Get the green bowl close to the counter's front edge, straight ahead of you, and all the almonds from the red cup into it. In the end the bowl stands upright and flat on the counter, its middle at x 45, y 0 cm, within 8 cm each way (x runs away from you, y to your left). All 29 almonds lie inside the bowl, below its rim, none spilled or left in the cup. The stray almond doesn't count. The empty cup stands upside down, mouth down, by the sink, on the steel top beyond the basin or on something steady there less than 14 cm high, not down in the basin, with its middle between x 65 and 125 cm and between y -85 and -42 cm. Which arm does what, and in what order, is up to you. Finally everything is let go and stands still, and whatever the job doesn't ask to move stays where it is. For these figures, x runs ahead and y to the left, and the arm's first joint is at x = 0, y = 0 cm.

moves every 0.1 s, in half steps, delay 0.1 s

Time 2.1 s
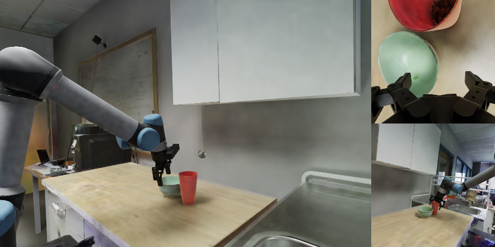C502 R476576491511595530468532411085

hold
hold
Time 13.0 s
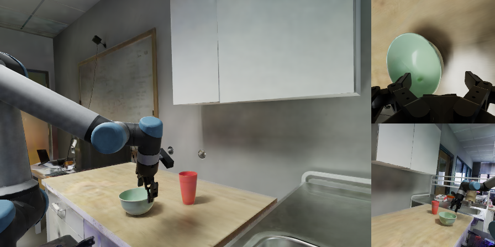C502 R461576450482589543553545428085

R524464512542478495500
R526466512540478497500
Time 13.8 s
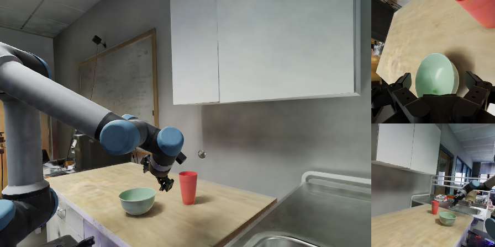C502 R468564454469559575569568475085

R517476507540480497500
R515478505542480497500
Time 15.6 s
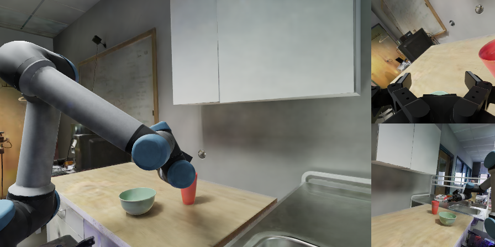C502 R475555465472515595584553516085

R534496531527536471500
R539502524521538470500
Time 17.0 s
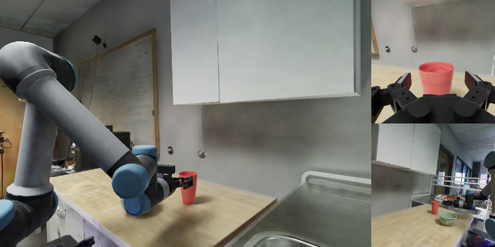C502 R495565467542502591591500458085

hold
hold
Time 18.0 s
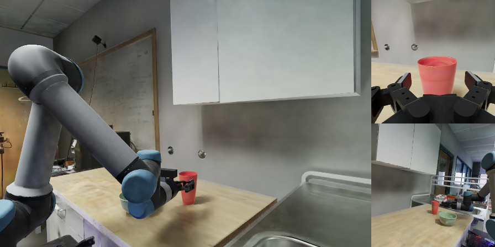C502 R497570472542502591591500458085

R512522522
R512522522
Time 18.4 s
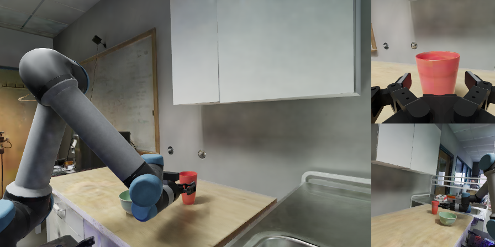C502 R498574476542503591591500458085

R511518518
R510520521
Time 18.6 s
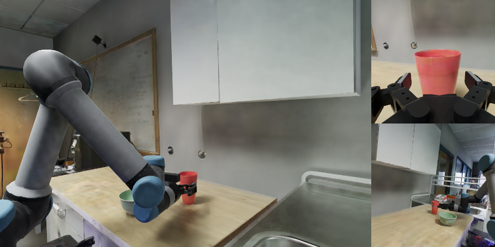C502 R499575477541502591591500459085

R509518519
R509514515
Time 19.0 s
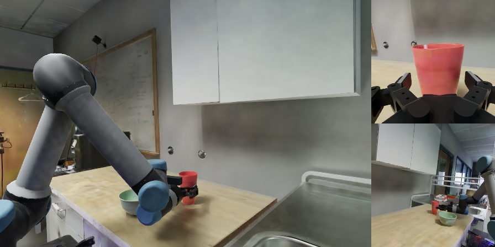C502 R500578480541502591591500459085

R508512513500498500500
R508510511
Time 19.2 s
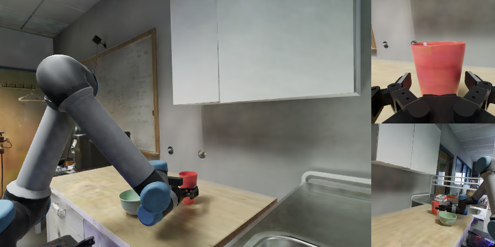C502 R501580481541502591591500459085

R506510513
R506510511
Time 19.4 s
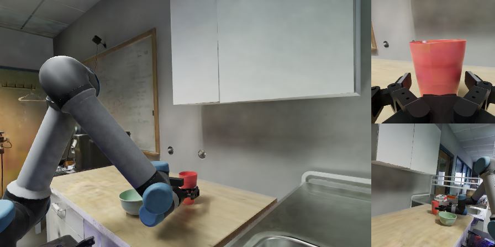C502 R502580482540502591592500460085

R506510509
R505506505
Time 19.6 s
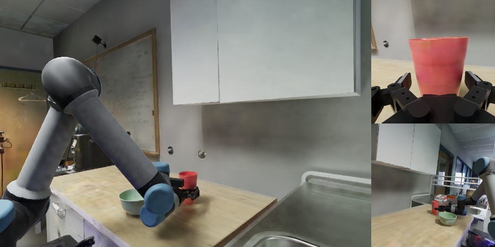C502 R502581483540502592592500460085

R503506508
R505504507
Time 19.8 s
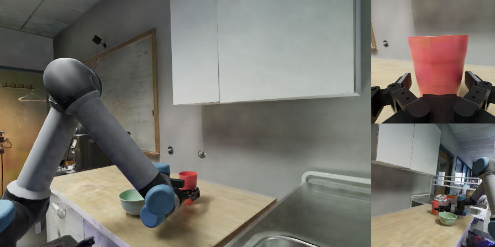C502 R502582484540502592592500460085

R505506507
R505506505
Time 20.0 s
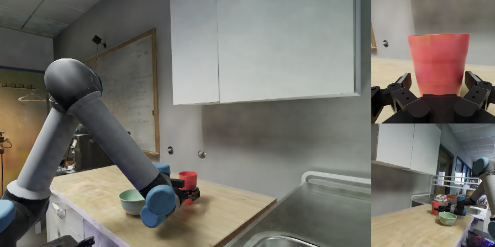C502 R502582484540502592592500460085

R503506506
R505504505
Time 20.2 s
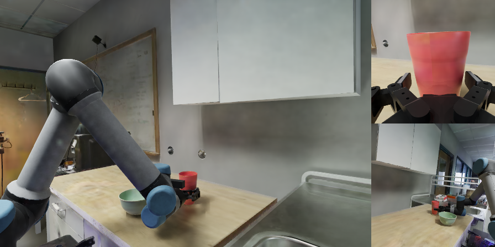C502 R502583485540502592592500460085

R505504505
R505504505
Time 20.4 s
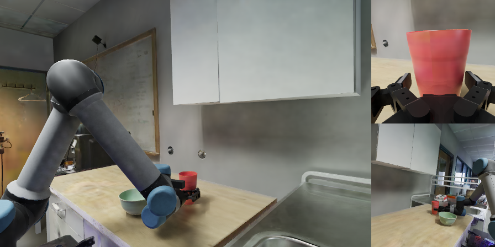C502 R503583485540502592592500460085

R503504506
R503504506
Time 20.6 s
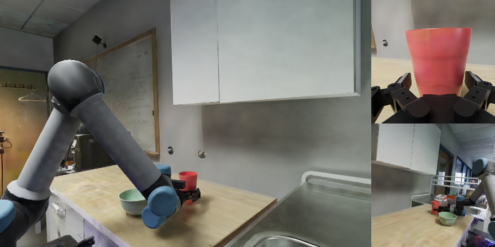C502 R503584485540502592592500460085

R503504504
R505504503
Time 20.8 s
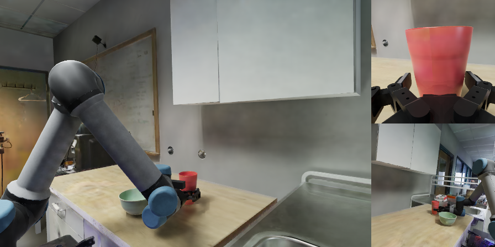C502 R503584486540502592592500460085

R505504503500498500500
R505504505
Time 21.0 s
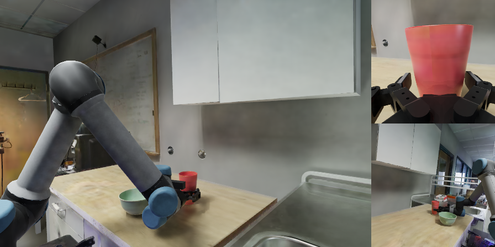C502 R503584486540502592592500460085

R503504506
R503504504
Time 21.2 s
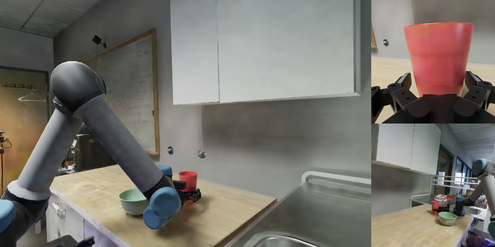C502 R503585486539502592592500461085

R502502502
hold
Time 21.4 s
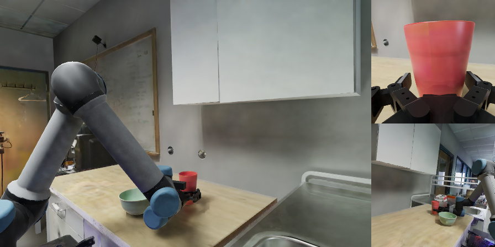C502 R503585487539502592592500461085

hold
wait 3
R500500502500500500460
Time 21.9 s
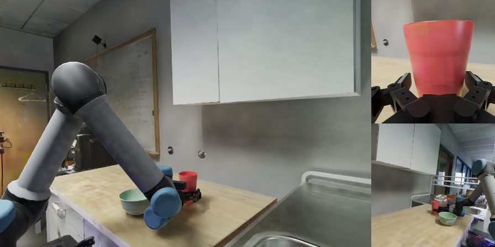C502 R503585487539502592592500461085

R500500500500500500460
R500500500500500500460
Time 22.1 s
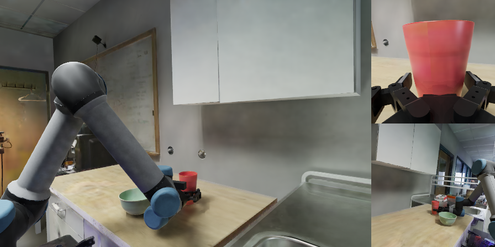C502 R504585487539502592592500461075

R500500500500500500460
R500500500500500500460
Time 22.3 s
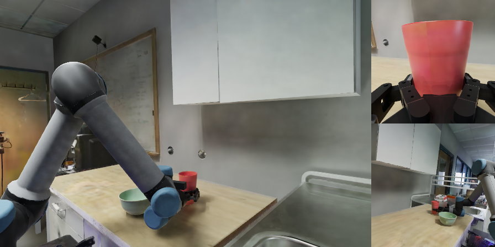C502 R504585487539502592592500461063

R500500500500500500460
R500500500500500500460
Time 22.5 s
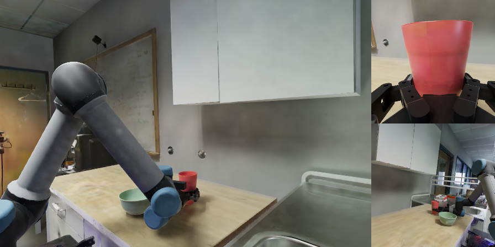C502 R504585487539502592592500461063

hold
R500488500
R500478500
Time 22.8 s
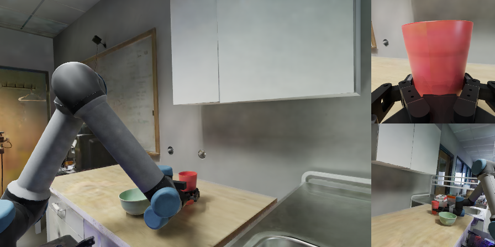C502 R504585487539502592592500461063

R500452500
R500432500
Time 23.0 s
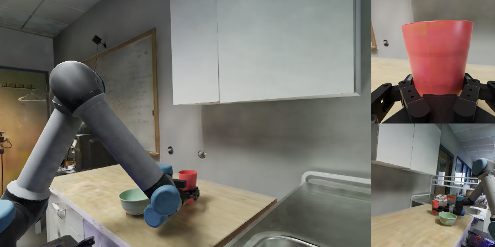C502 R503583487539502592592501461063

R502410500
R502402500
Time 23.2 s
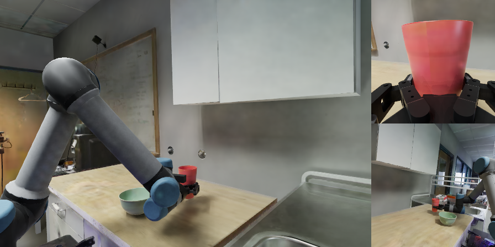C502 R503577487539502592592501461063

R502434500
R500468500
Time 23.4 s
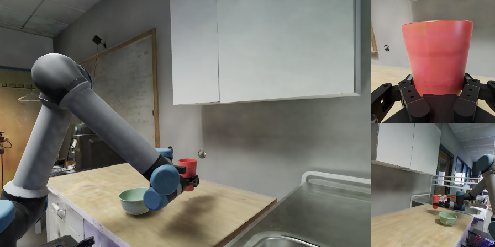C502 R504569487539502592592501461063

R500496500
R500496500
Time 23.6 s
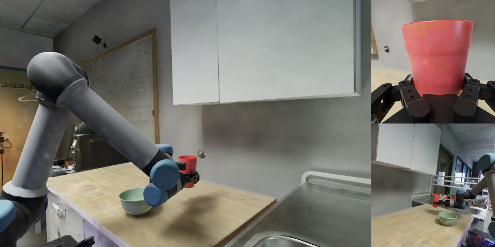C502 R504567487539502592592500461063

R500496500
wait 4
R498498502
R492496512503504506490
R482494525504506511490
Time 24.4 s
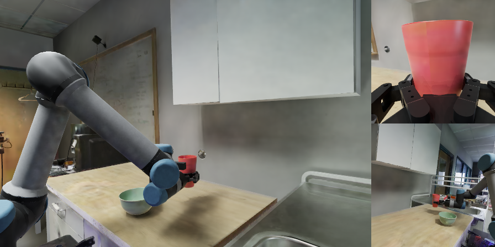C502 R503566487540502592592501460063

R470492540507510517490
R460490548510514521490
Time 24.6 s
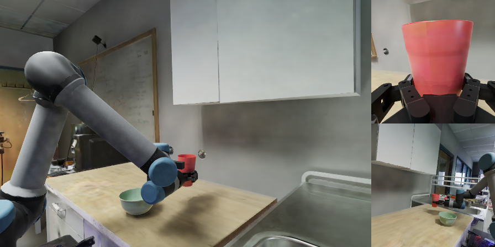C502 R502565490542502591591505458063

R448490552513518526490
R436488552515520530490
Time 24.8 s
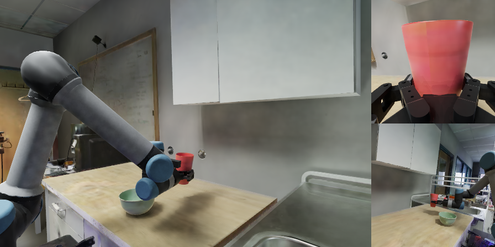C502 R498564494546502589588512454063

R425488550518522533490
R416486545522522535490
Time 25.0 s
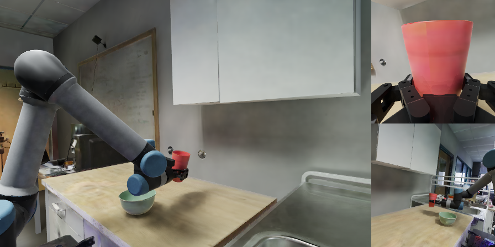C502 R492563499551502586583523450063

R409486536525524536490
R401486523527524536490
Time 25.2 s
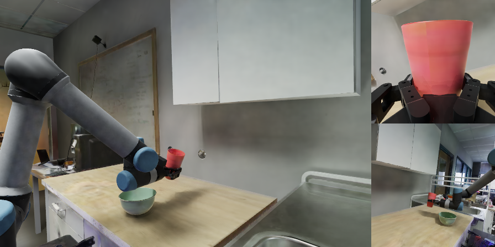C502 R485562503557502582576536446063

R396488510526526534490
R394490498528526534490
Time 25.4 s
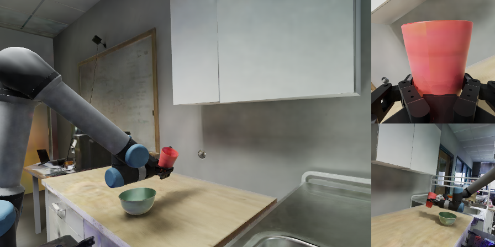C502 R476560505563502577567549444063

R396490486530526531490
R398490475529524529490
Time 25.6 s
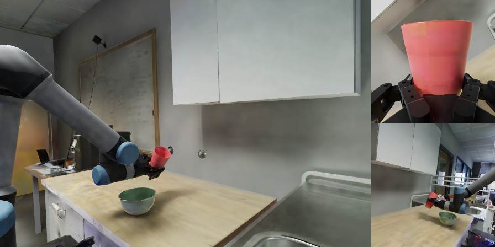C502 R466559505569502572556560444063

R405492466529522525490
R412494460528520523490
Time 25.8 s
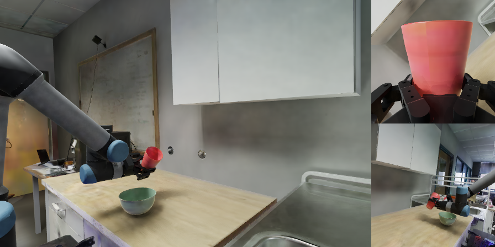C502 R457558502574502567546570446063

R421496457526520522490
R432498459523516518490
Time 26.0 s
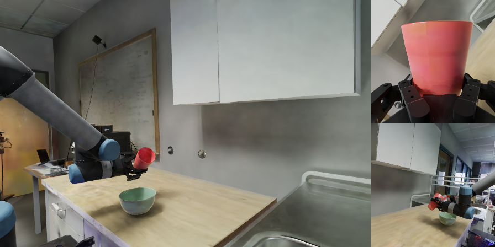C502 R449557499578502562538578450063

R445498463519514513490
R458500471514510510490
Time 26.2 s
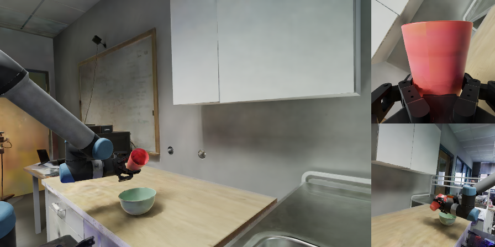C502 R444557495581502558531583454063

R474500480507506507490
R488504490
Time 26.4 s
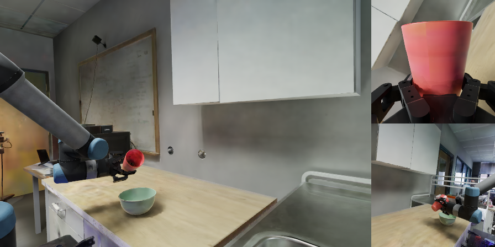C502 R440556493583502555527586457063

R497504496
R500504498
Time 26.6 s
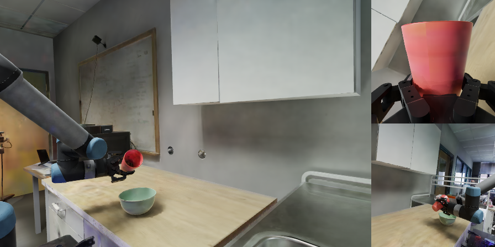C502 R439556492583502555526587457063

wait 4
R500512498514500508490
R500524498527502516490
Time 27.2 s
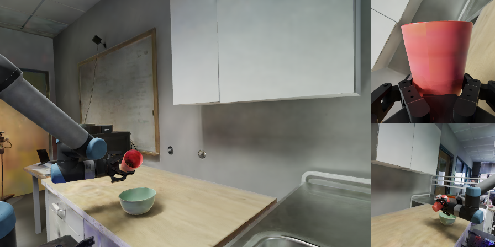C502 R439556492583502555525587458063

R502532498537502524490
R504532497537502524490
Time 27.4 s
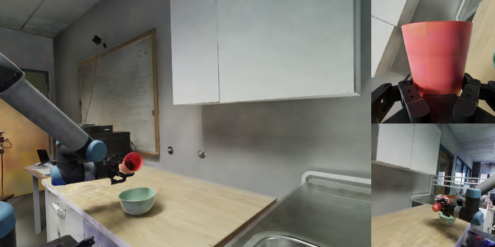C502 R439559492584502555520592467063

R505526493537500526490
R507524491539500524490
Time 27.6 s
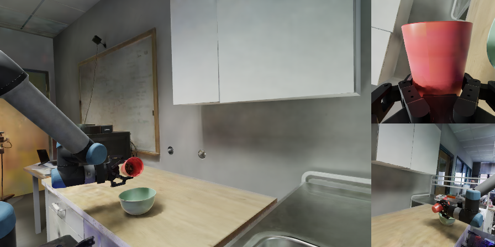C502 R440561491584502555513597478063

R508518490537500524490
R508514488537502524490
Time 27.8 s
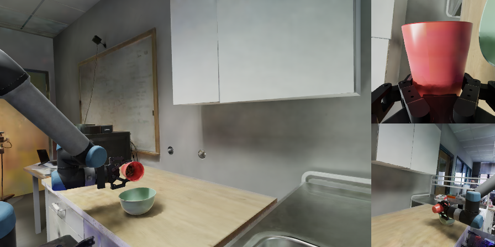C502 R440563491583502555505599490063

R508508488535502524490
R510506486534500522490
